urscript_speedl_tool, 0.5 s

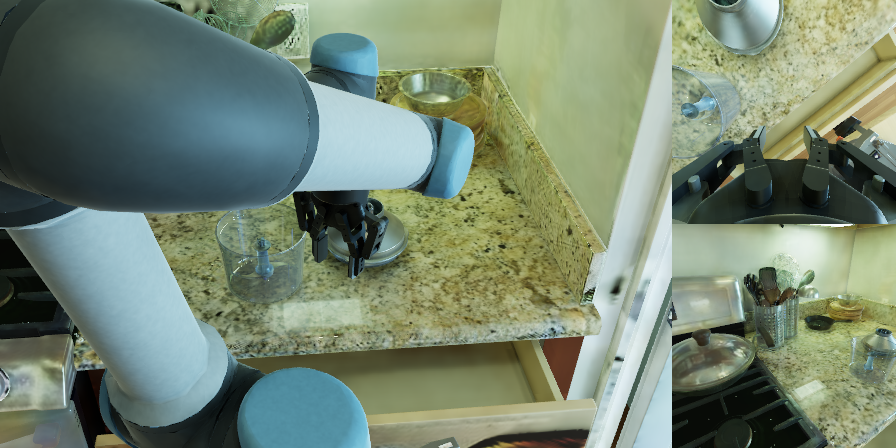R 2 630 765, -3 100 -4, 81 0 -59, 48. Camera 763, 0 60 80, 100 0 0

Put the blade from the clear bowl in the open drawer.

speedl(in_tool([0.034, -0.173, -0.004, -0.01, 0.07, -0.96]), a=5)
rq_move(112)
